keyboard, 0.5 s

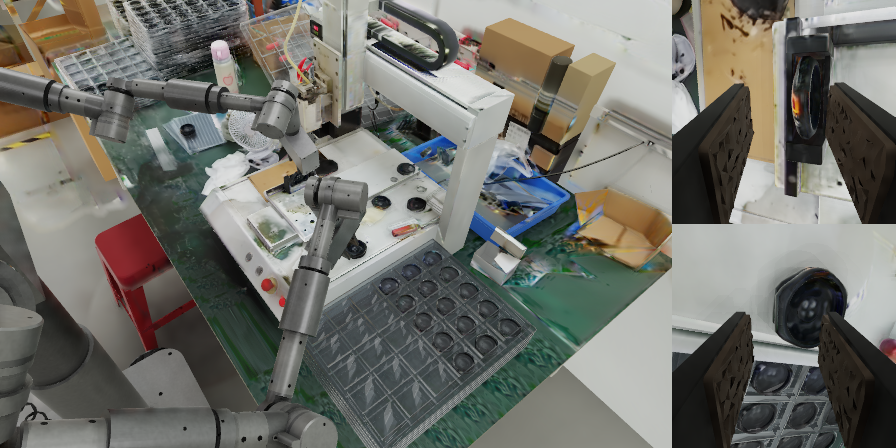R 30 804 664, 22 91 34, 51 -40 76, 29. L -95 737 886, 1 91 41, 55 34 -76, 32. Camera 1007, 0 74 68, 100 0 0

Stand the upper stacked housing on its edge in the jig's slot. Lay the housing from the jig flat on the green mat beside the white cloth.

R> d3 f13 w2 k1 x6 L> f11 w3 x2
